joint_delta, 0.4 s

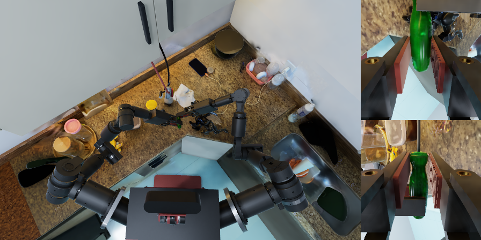R joints -63 97 117 -102 59 113 26, 420 -9 183, -9 80 -59, 6 -59 -81, 20. L joints 41 99 -73 -107 -41 100 -83, 371 -2 183, 7 -65 -76, 12 -75 65, 21. Camera -2 -18 1294, 33 0 -94, 2 -100 0

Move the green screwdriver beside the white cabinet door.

R500500500500501500501524 L500500500500500500500479
